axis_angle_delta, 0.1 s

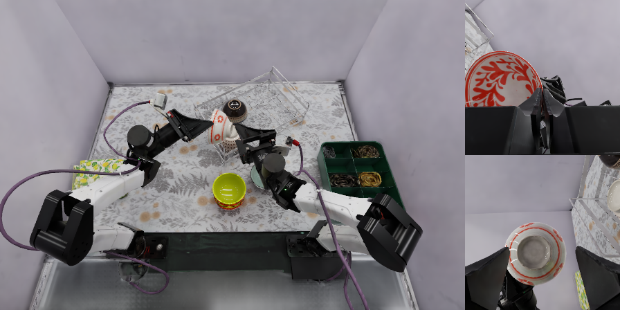R 305 -50 241, 96 29 -3, -3 -2 -100, 83. L 307 46 304, 55 -81 20, -49 -12 86, 3. Camera -127 -29 888, 48 1 -88, -1 -100 -1

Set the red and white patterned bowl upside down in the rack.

right position: 0.5 1.3 1.2; rotation: 0.59 -0.73 0.33 1.6; gripper: 8.4
left gripper: 0.0
